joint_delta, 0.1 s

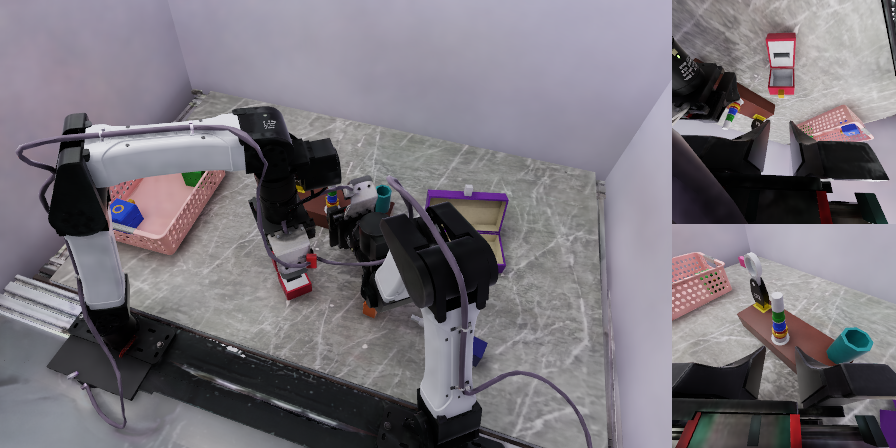R joints 38 112 33 71 -3 0, 359 -13 77, 75 65 -11, 66 -75 0, 47. L joints -55 104 98 -83 -5 83, 230 61 169, 8 4 -100, -66 75 -2, 32. Camera -211 -204 799, 59 21 -78, 33 -95 -1

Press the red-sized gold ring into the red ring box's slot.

R501494501496499499499 L500500500500500500501
